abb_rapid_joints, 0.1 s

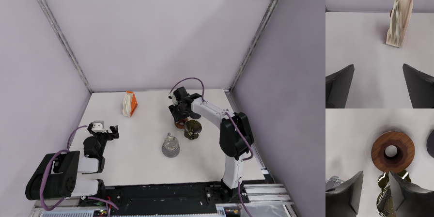R joints 27 112 92 -44 0 0, 395 -100 102, 40 20 -89, 46 -89 0, 45. L joints 4 81 6 73 6 -1, 341 315 113, 100 -2 -4, -2 -100 3, 86. Camera -118 1 808, 65 0 -76, -2 -100 -1
T_ROB_R: MoveAbsJ [27.0,111.7,91.8,-44.0,0.2,0.0], vmax, fine, tool0;
T_ROB_R: g_MoveTo 45.2;
T_ROB_L: MoveAbsJ [4.0,81.3,5.9,72.8,5.7,-0.9], vmax, fine, tool0;
T_ROB_L: g_MoveTo 86.0;

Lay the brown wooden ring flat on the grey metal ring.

T_ROB_R: MoveAbsJ [26.7,116.2,90.7,-38.9,1.2,2.5], vmax, fine, tool0;
T_ROB_R: g_MoveTo 46.3;
